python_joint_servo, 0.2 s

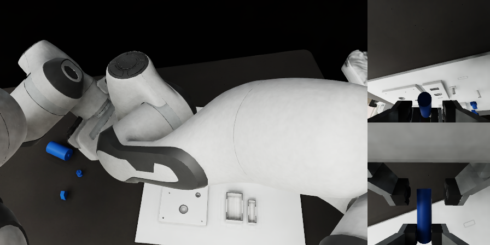R joints 14 18 15 -118 -7 135 23, 519 32 88, 1 0 -100, 82 -58 1, 13. L joints 2 28 -10 -104 -36 103 0, 545 64 92, -42 -58 -70, 81 -58 -1, 31. Camera 143 7 765, 53 -9 -85, -18 -98 0
right.servo_j([0.245, 0.311, 0.257, -2.060, -0.124, 2.363, 0.410])
right.gripper.move(0.013)
left.servo_j([0.029, 0.483, -0.172, -1.818, -0.625, 1.806, 0.002])
left.gripper.move(0.031)

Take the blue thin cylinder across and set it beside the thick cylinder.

right.gripper.move(0.000)
left.servo_j([0.027, 0.465, -0.174, -1.853, -0.635, 1.838, 0.013])
